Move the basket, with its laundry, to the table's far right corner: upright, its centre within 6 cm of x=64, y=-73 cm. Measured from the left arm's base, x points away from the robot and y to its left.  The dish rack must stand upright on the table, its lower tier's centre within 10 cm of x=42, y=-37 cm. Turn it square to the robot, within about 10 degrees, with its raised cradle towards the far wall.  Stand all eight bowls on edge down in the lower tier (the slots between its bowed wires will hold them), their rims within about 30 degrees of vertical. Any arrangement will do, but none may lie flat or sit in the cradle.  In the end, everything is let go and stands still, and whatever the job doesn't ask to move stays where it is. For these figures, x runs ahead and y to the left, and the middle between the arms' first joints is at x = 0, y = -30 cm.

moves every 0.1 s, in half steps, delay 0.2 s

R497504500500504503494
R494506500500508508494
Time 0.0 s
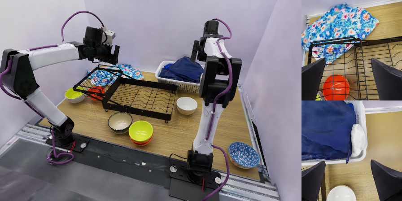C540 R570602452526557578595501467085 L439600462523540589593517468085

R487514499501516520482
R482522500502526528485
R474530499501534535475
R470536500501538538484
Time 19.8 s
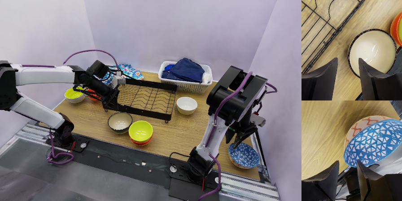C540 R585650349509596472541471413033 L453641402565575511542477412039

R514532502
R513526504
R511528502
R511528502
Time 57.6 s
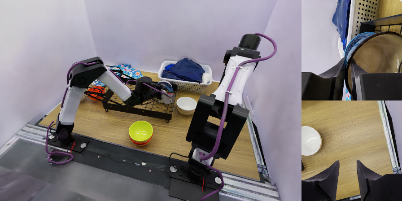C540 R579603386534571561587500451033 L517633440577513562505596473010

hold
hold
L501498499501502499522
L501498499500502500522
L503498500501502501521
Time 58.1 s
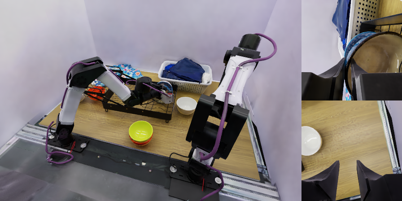C540 R579603386534571561587500451033 L516633440577513562505596473010

L501508501
L501518501
L501518501
L501518501
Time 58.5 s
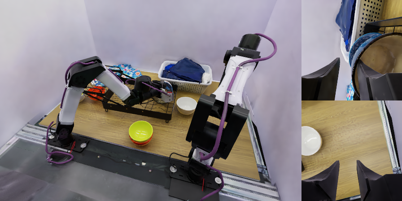C540 R579603386534571561587500451033 L516630440578511562507596474032

L497514489
L493512475
L484504448
L477494426
L478480440
L479452454501494496500
L477442472501492496500
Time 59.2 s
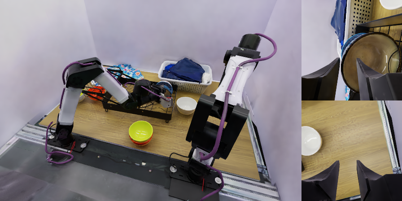C540 R579603386534571561587500451033 L516633431579515559503596473032

L470440476495492503500
L470442473489496509500
L470468462476506518500
L470496452465514525500
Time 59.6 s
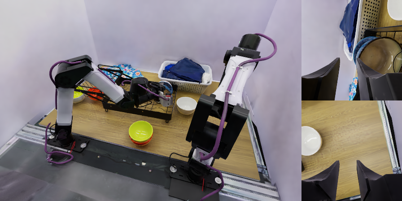C540 R579603386534571561587500451033 L514622425580510559507596474032

L471526445455518529500
L474544439449522533500
L476550433445524534500
L476548431442524534500
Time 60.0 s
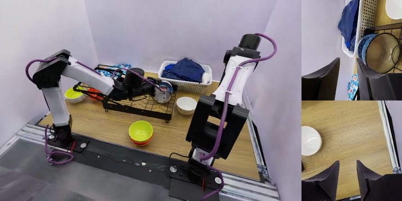C540 R579603386534571561587500451033 L509615419582521553500593463032

L475542429441520533500
L472540429441518533500
L468540431441516533500
L465540431440514535500
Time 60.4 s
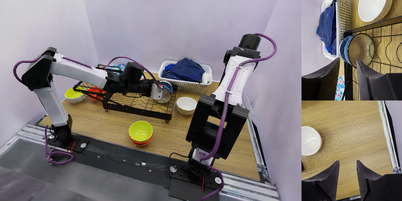C540 R579603386534571561587500451033 L507618410583542536484581444032

L463538430440512535500
L462534429440510535500
L459532432440508535500
L458536433438506536500
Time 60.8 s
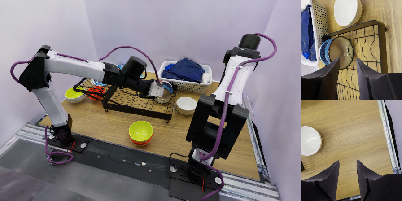C540 R579603386534571561587500451033 L505620401580558518471563428032

L457540434437504538500
L455544436437502540500
L455550436436502542500
L455550436436500545500
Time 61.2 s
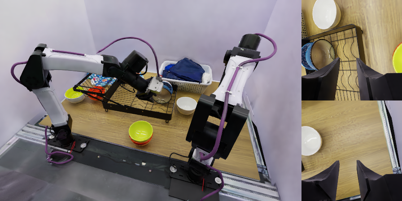C540 R579603386534571561587500451033 L501620393574567499462541417032

L455550436437500543500
L458550439440498540500
L462544450452498532500
L468544464465498528500
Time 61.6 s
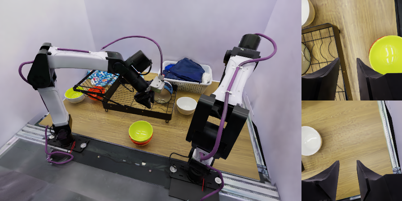C540 R579603386534571561587500451033 L498624385564575481458514410032

L476542473474498520500
L480544480480498517500
L481548483481498518500
L481550486484500515500
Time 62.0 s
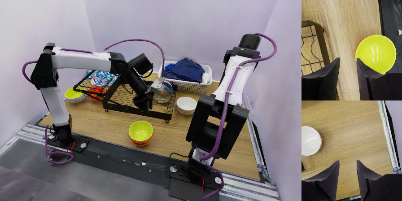C540 R579603386534571561587500451033 L496627381559576472458499409032

L487546488485500514500
L487548491488500513500
L488546492489498512500
L490542494491498510500
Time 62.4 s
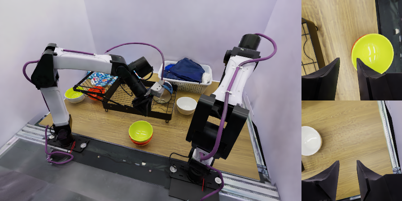C540 R579603386534571561587500451033 L494630379557576469458495410032

L490538494489498512500
L490530494491500510500
L491528495491500510500
L490528494491500510500
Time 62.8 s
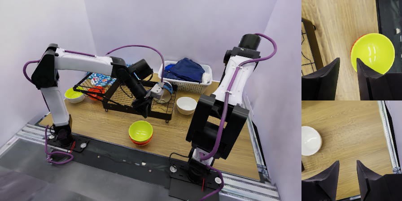C540 R579603386534571561587500451033 L494632379556576469458494409032

L490528494491500510500
L490526494491500510500
L490518496493500507500
L491510498496498504500
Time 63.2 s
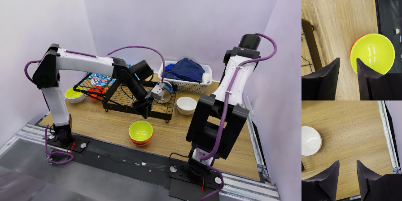C540 R579603386534571561587500451033 L494634379555577468458492410032

L491502498
L494500497
L499496499
L499494499
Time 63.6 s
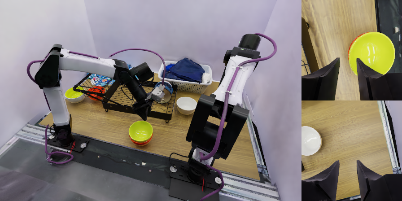C540 R579603386534571561587500451033 L493636378553577466459489410032

L499496499
L499496499
L499494499
L500496500
L500494500
L500494500
L500494500
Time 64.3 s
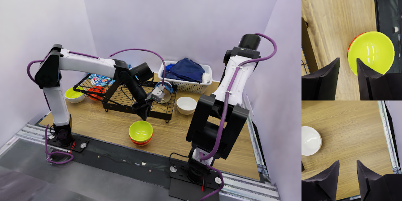C540 R579603386534571561587500451033 L493636378553578466459488410032

L501494501
L501494501
L501494501
L501494501
L501496501
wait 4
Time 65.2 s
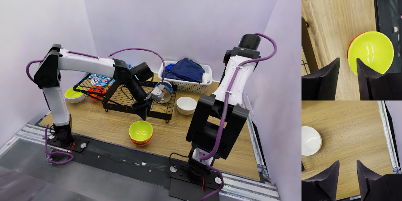C540 R579603386534571561587500451033 L493636378553577466459489410032

L501508499506502500500
L501518499510502501500
L500530497511502499500
L500540500511500499500
L501540501511500499500
L507532507511500497500
L512526508511500494500
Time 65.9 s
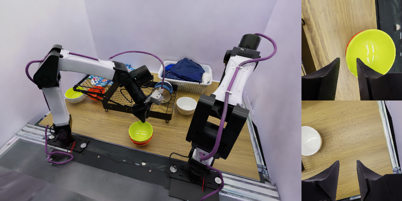C540 R579603386534571561587500451033 L491639377552579468459490409032

L510522506508500494500
L509522505507500495500
L509522505507500495500
L507524504505500497500
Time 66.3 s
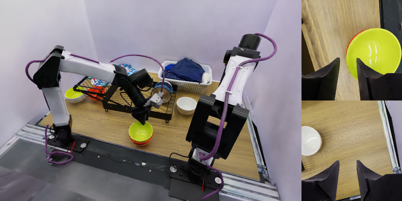C540 R579603386534571561587500451033 L491643377552580469459492409032

L506522503
L507518504
L507514504
L506514503
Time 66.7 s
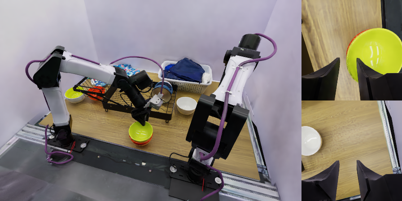C540 R579603386534571561587500451033 L491644378553580470459493409032

L504514504
L503516503
L503514503
L503512503
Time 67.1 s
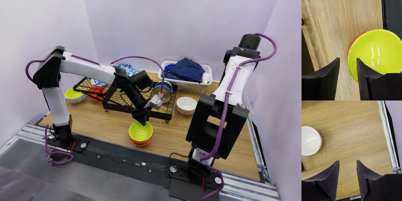C540 R579603386534571561587500451033 L492644378553579471459494409032

L503508503
L501508501
L500508500
L499508499
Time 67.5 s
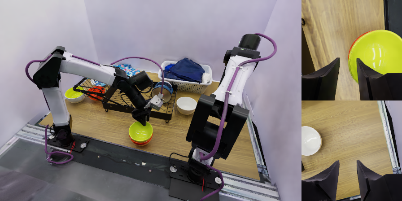C540 R579603386534571561587500451033 L492645378554579472459495409032

L499506499
hold
hold
hold
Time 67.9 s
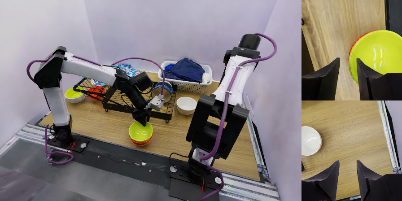C540 R579603386534571561587500451033 L492646378553580472459495409032

L499500499500502500469
L499500499500502500469
L499500499500500500480
hold
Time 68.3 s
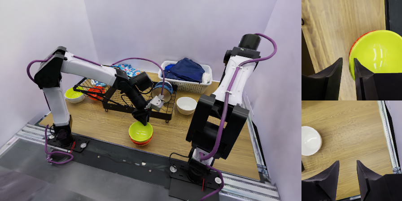C540 R579603386534571561587500451033 L493646378553580472459495409013

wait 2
L497486500
L497472500
L497436500
L497400500
L500378500
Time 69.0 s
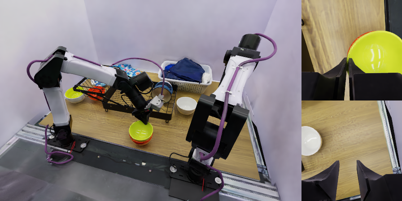C540 R579603386534571561587500451033 L492646378553580471459495409005

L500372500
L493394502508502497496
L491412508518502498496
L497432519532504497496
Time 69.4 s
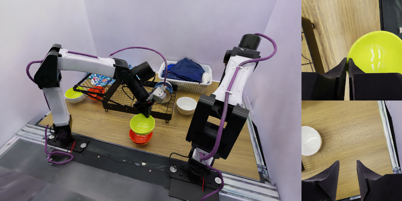C540 R579603386534571561587500451033 L495633379553580472459496409005

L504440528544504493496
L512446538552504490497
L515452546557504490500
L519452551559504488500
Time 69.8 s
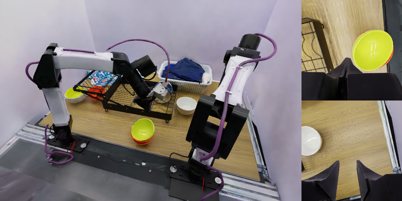C540 R579603386534571561587500451033 L496627380553583481456507411000

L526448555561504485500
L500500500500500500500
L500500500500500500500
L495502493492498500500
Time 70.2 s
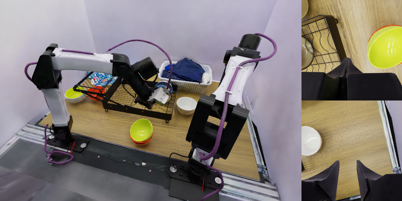C540 R579603386534571561587500451033 L497626384552586498451528417000

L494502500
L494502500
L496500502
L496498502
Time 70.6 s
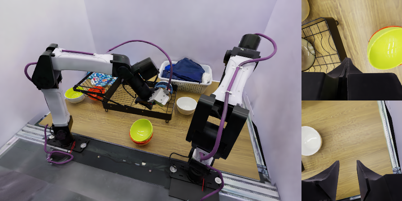C540 R579603386534571561587500451033 L497627383552585497450528418000

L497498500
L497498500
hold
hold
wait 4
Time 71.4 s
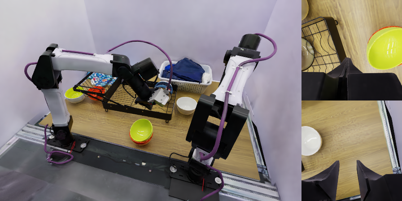C540 R579603386534571561587500451033 L497627383552585497451527417000

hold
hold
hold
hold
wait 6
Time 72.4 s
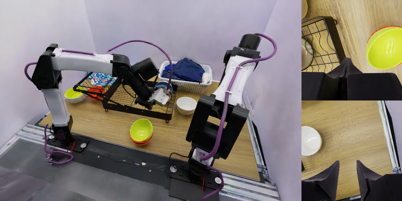C540 R579603386534571561587500450033 L497627383552586497451526417000

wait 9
R496504507502504504500 L498498496497504497514
R495506514502506507500 L497500492496508496507
R485512535505514515500 L493502483490516491511
R477520552506522524500 L492504476488522487500
R469526574507530531506 L496502472485528481512
R468526584510538533506 L504498469484532475508
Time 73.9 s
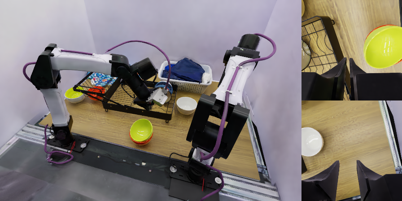C540 R578604387534572560585504448033 L495628382552585492449523417009

R468522590513544536507 L509496465483534474513
R470518591516546536500 L511496464483534474508
R470516591518548537500 L511496464483534474513
R470518591516548539500 L509496465484534473508
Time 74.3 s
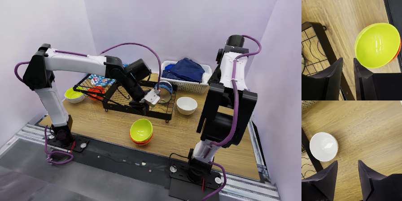C540 R572609398529577557576517437039 L492629378555581479442520421023

R467518591516548539500 L508494470489530477508
R467520591515548537500 L511492475492526479500
R466520593515548537500 L514490481493518483500
R466522593514546539500 L513494485496514486500
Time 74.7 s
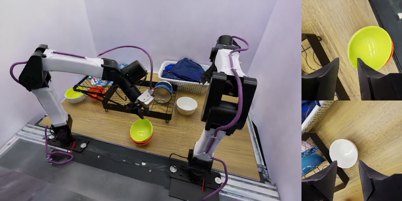C540 R566613411526580555558533425040 L491630375558574466435518427035

R466522593514546539500 L511498491498510490500
R464522591514546539500 L508498494500508492500
R461522591514546539500 L510496495501506493500
R460522590515546540500 L508498497500506494500
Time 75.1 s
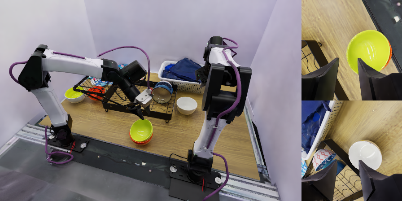C540 R561617423522582553535545417040 L492629373559571462432519429036

R461524591515546540500 L507498498501504496500
R460524590515544540500 L505500497
R471516568510532531500
R472516564510528528500
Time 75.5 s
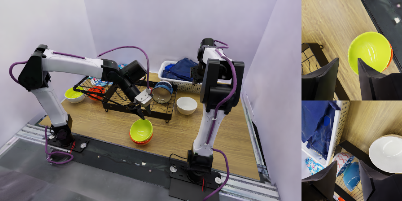C540 R556621436518583553509553415040 L493628373560570461431521431036

R474514557508524524500
R474516557508522524500 L499504499
R475526550505516518500 L499504499
R482528541504512514500 L499504499
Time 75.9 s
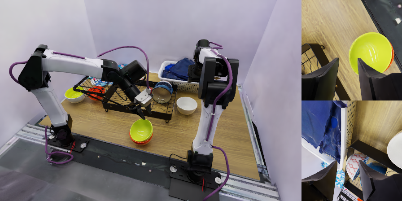C540 R553624445516582554490556418040 L493628373561569461431522431036

R488526532502508510500
R490520529502506507500
R490516526503504505500
R489512522
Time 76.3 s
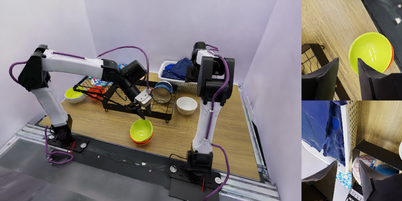C540 R552628449515583554482556419040 L493628373561569461431522431036

R488514519
R490518518
R490522518
R490520515
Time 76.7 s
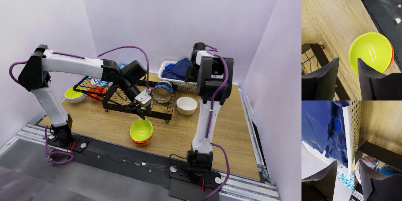C540 R552628451515582555480557421040 L493628373561569461431522431036

R489516512
R489512509
R488510508
R489510506
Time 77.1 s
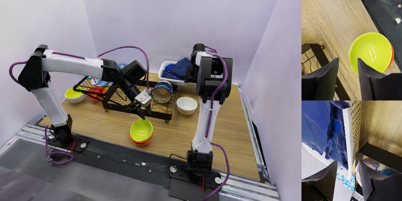C540 R552630453515582555480557421040 L493628373561569461431522431036

R492506503
hold
R501496501
R501496501
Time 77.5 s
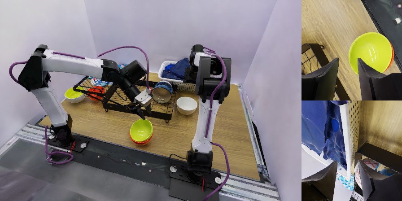C540 R550632453514582555480557420040 L493628373561569461431522431036

hold
hold
hold
hold
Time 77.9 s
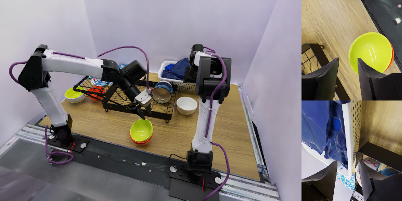C540 R550631454514582556480557421040 L493629373561569461431522431036

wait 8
R503512494 L500510500
R502522491497500500500 L503520500
R504532496 L509540502
R503542497 L517550505500500497500
R501542496 L522536506500500494500
R501546501 L526528507501500490500
R503542503 L529518507502500489500
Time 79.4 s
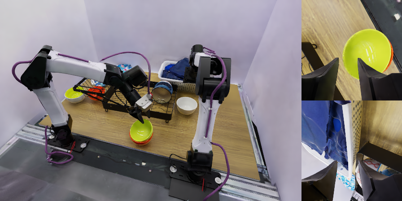C540 R550632454514582556480558421040 L492636373557572460430517431036

R503540505 L529518507502500489500
R504534501 L524512506501500490500
R504530504 L521508503501500490500
R506526505 L519500503501500490500
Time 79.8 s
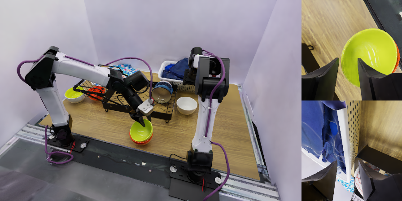C540 R550636456514582555480557420040 L493641373557572460430518431036

R506528508 L519498503501500490500
R506524508 L517498505501500490500
R508518512 L516498503501500493500
R509510516 L514496502501500493500
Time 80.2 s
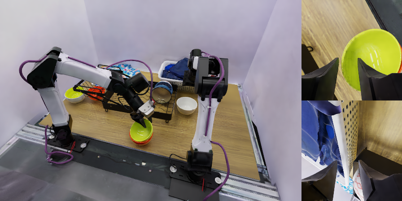C540 R550639456513583554479556420040 L494643373558571460430519431036

R511504518 L514492502501500493500
R509498516 L514490502501500493500
R509494511 L511490502501500493500
R510494509 L511490502501500493500
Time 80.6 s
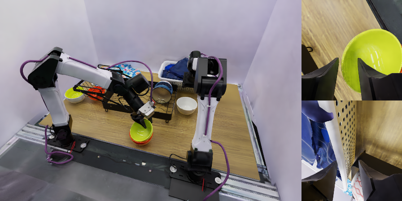C540 R550642457513584553479555419040 L494644373558571460430519431036

R509494508 L511492502501500493500
R510494509 L507494501
R509492508 L504496501
R509494508
